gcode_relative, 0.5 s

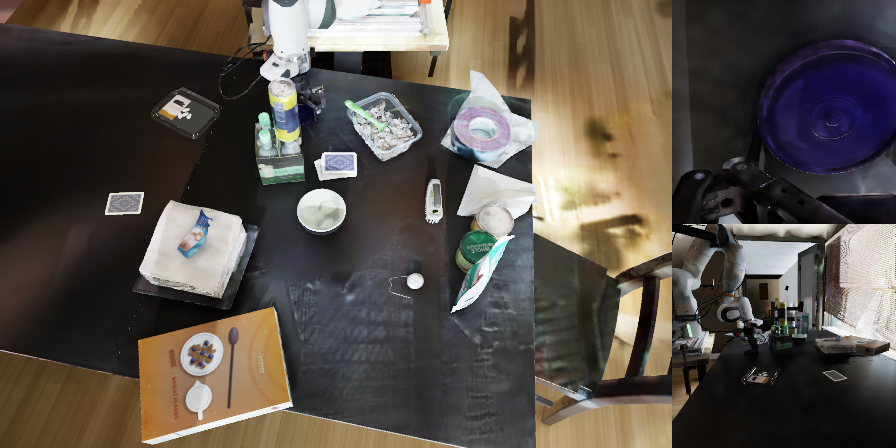R 372 -142 1, 21 2 -98, -10 100 0, 88. Camera 1186 -33 950, -46 0 -89, -1 100 0

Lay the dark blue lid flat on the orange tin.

G91 G1 X-0.3 Y-0.3 Z3.0 A-0.2 B0.4 C0.0 S47.6
